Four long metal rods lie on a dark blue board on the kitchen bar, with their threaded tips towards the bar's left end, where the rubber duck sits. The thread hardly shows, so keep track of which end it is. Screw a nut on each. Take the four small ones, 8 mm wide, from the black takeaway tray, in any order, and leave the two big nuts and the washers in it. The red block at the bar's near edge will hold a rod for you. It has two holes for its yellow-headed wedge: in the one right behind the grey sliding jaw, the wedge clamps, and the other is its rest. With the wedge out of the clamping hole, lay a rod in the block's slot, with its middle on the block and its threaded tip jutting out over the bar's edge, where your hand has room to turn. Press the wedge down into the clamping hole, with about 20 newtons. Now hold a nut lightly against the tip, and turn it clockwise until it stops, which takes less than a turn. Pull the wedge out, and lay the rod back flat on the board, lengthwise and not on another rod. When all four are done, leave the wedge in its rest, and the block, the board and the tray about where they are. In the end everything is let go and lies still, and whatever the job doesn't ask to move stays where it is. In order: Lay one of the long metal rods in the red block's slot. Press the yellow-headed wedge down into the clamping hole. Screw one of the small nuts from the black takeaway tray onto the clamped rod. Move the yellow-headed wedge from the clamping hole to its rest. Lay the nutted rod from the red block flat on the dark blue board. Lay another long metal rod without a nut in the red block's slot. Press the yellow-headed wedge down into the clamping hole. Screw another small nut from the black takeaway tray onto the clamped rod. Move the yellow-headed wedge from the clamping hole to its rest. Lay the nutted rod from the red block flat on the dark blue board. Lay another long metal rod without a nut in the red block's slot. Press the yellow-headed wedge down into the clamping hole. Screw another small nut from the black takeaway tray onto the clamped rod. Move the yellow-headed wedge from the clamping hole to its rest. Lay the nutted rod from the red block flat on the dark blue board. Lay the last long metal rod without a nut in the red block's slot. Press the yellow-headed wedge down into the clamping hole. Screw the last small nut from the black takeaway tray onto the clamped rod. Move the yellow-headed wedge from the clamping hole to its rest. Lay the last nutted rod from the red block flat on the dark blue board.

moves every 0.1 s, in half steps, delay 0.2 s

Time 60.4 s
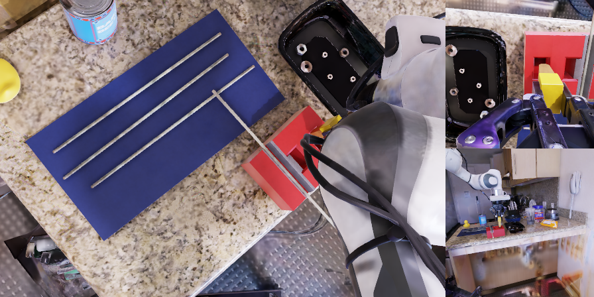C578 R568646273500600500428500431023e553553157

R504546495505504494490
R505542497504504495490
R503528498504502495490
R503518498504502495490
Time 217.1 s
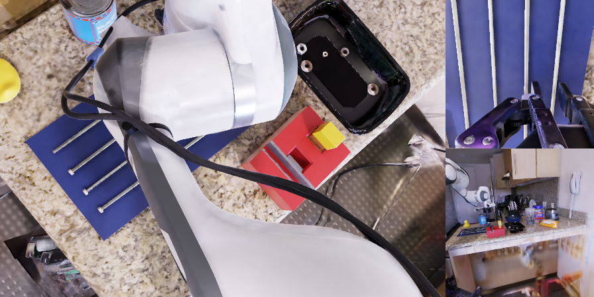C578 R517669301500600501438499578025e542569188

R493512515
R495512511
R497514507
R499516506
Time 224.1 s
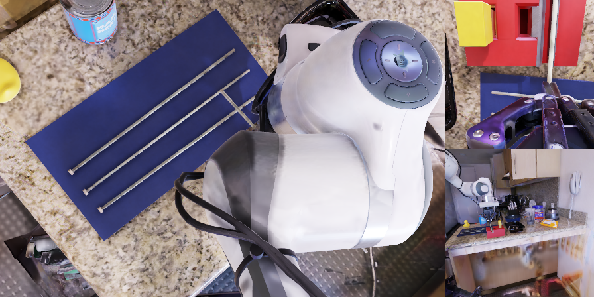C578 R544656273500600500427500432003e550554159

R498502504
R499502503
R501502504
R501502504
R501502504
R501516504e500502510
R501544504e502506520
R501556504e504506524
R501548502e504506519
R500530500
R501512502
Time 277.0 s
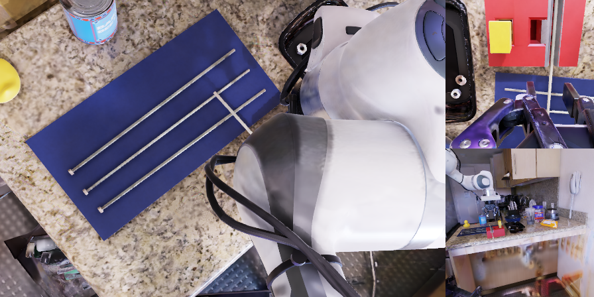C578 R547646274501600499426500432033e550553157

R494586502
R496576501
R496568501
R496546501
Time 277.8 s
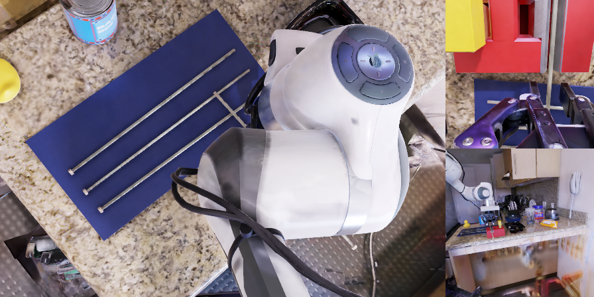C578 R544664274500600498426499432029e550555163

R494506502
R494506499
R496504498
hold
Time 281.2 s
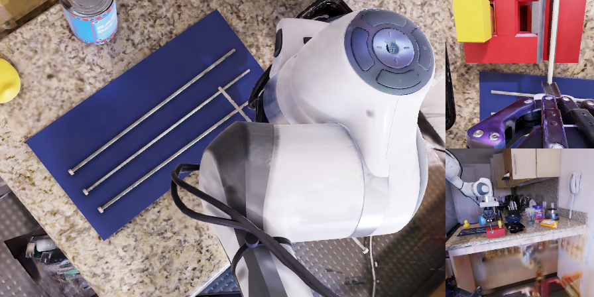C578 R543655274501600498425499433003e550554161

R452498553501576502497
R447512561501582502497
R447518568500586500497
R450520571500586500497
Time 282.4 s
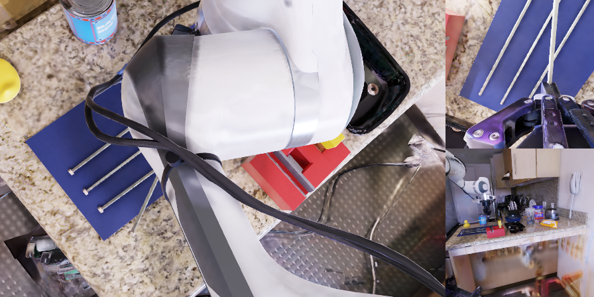C578 R522652294497600499411498546003e547562178

R474562557501560494497
R488588542500538493497
R497602534503520493497
R502592528504510495497
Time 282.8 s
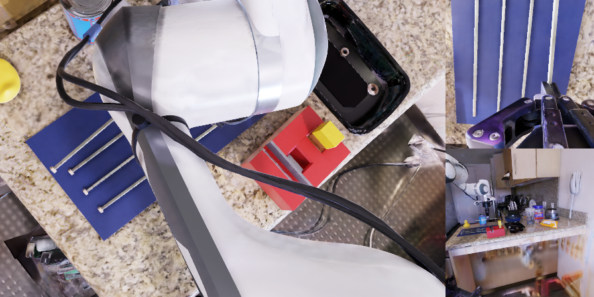C578 R516657301497600499433499575003e544567186

R504578524505506494497
R507556517505504494497
R506542513507502495497
R504526509507500495497
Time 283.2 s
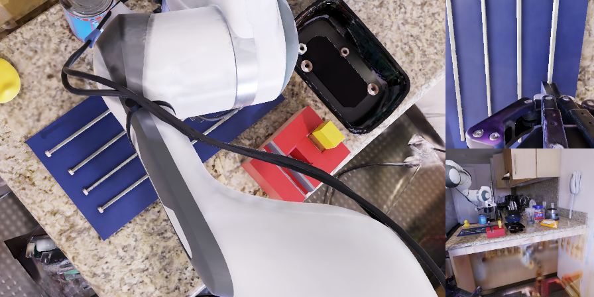C578 R515670303498600497438501579003e543572191

R504516509507500495497
R506510508507500495497
R506510508507500495497
R505510507507500495497
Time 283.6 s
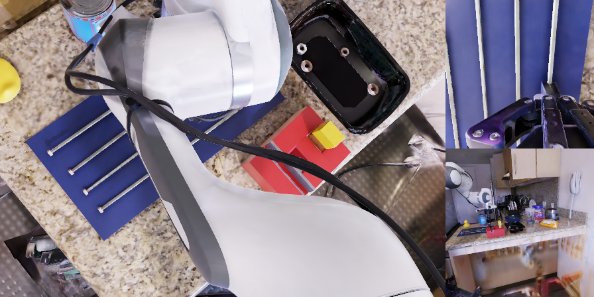C578 R515673303498600497438501579003e543573193

R505510507507500495497
R503508505505500494497
R504504502
hold
hold
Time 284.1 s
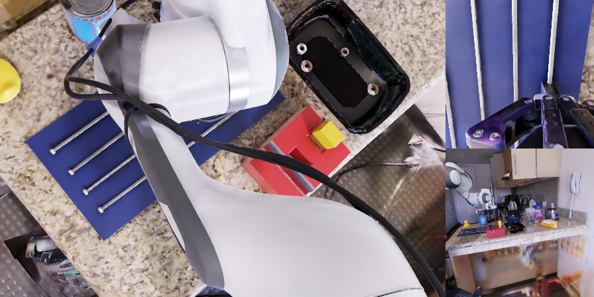C578 R516674304499600499438500579003e542573192

hold
hold
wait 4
R501498497500500500527
R499498498500500500527
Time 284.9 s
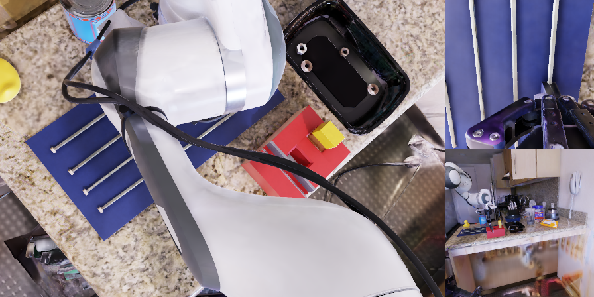C578 R516674305500600500439500579003e542573192

R499498498498500501526
R497500499498500501517
R497500499498500501508
R497500499
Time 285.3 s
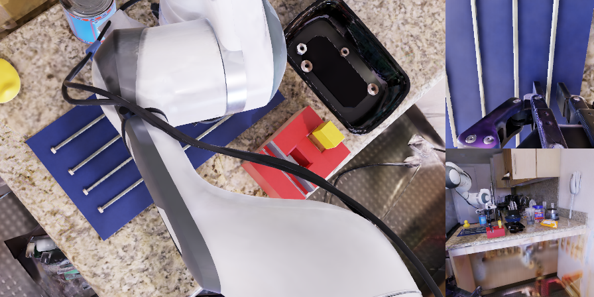C578 R516674304501600500438500579025e542572192

R497500499
R497500499
R497500499
R497500499
R497500499
R497500499
R498470501
R498440501
R497400502
R497370502
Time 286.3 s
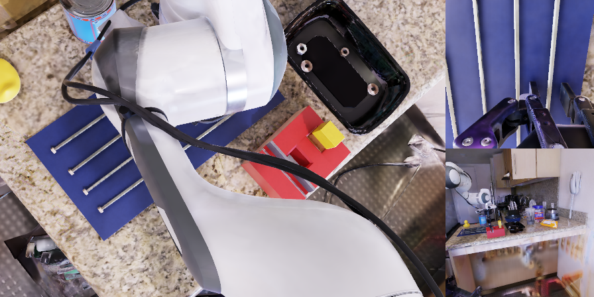C578 R516673304501600500439501579030e542572192

R496372501
R494384499
R493430500
R491468501
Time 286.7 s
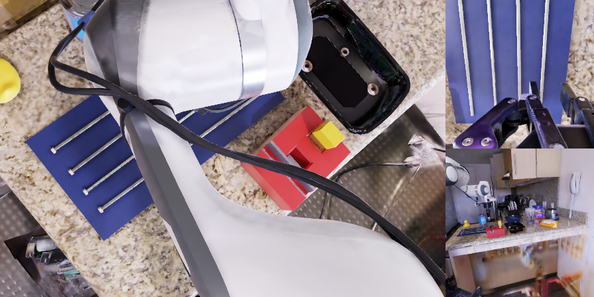C578 R517655304502600500439501579030e542569189

R492494503
R492504503
R491506504
R492504506
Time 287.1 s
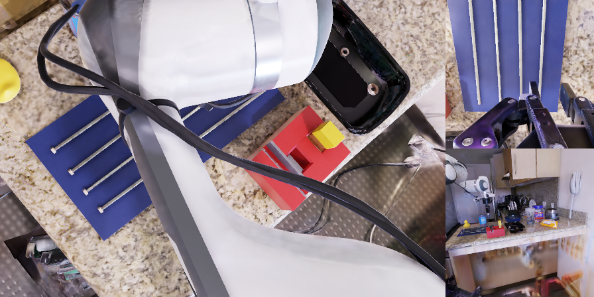C578 R517648304502600500439501579030e542568187

R493504505
R497504507
R500502507
R500500507
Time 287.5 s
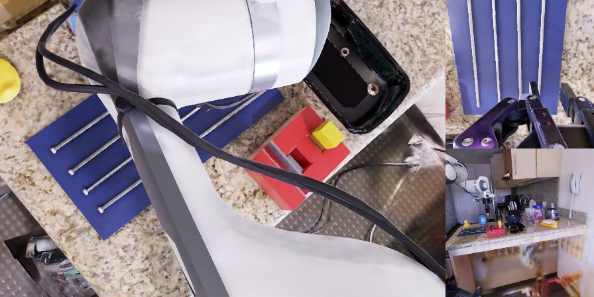C578 R516649304500600500439501579030e542568187

R501500504
hold
hold
hold
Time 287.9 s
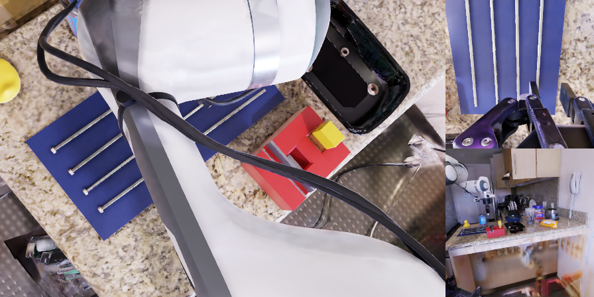C578 R516649305500600500438500579030e542569188

hold
hold
hold
hold
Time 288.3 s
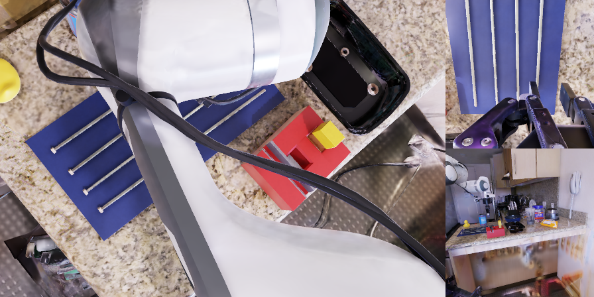C578 R516649305500600500438500579030e542569188

hold
hold
hold
hold
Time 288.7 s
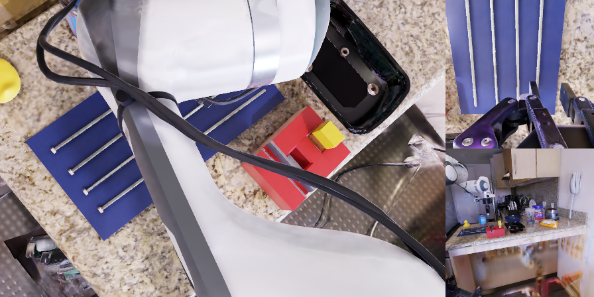C578 R516649305500600500438500579030e542569188

hold
hold
hold
hold
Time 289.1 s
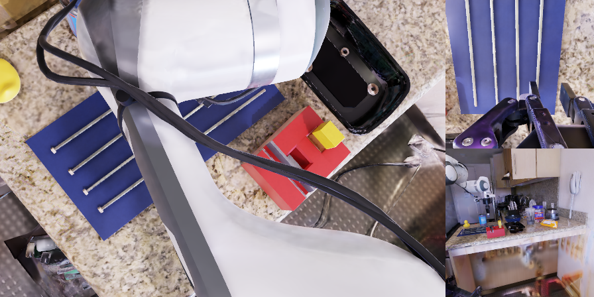C578 R516649305500600500438500579030e542569188

done
